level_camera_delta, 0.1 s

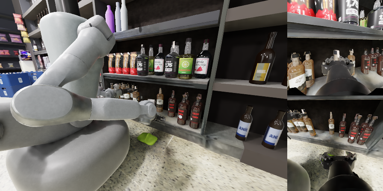R 89 390 688, 27 59 76, 95 -3 -32, 97. L -75 268 1120, 79 0 61, 61 0 -79, 28. Camera 517, 0 29 96, 100 0 0

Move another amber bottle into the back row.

L470503520499496501472
